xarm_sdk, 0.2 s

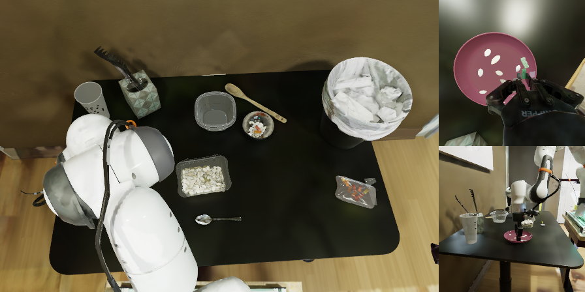R 456 359 18, -6 14 -99, -37 92 15, 20. Camera 33 -48 1137, 45 0 -89, 1 -100 0
arm.set_servo_cartesian([456.1, 358.6, 17.9, 171.2, 0.0, -158.1])
arm.set_gripper_position(188)

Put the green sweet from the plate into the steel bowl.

arm.set_servo_cartesian([458.5, 348.1, 18.8, 175.1, -0.1, -157.6])
arm.set_gripper_position(193)
